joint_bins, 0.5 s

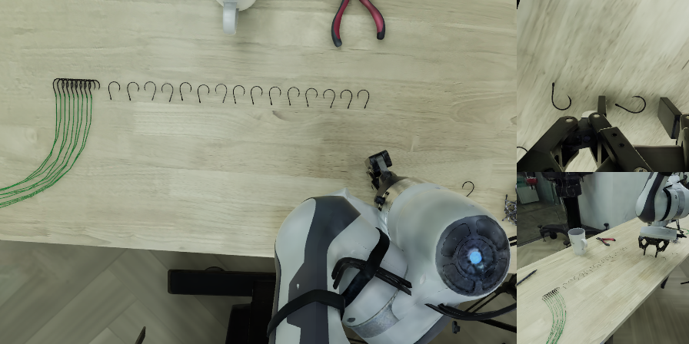R joints -3 42 -15 -121 28 160 26, 509 -191 11, -2 0 -100, 91 41 -1, 54. Camera 645 -10 751, -15 2 -99, 1 -100 -2

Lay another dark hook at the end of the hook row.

127 128 129 128 127 128 129 156
